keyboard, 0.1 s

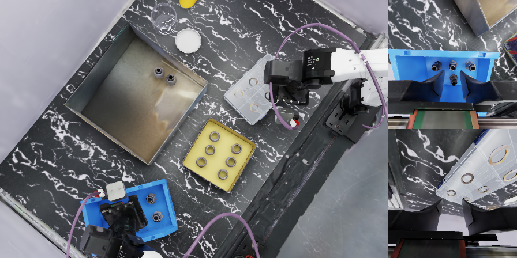R 275 948 280, -2 100 3, -99 -2 12, 57. L -185 943 -98, -19 80 57, 96 1 30, 44. Camera 1027, 0 99 14, 100 0 0

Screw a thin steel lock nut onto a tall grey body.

R> x1 L> x1
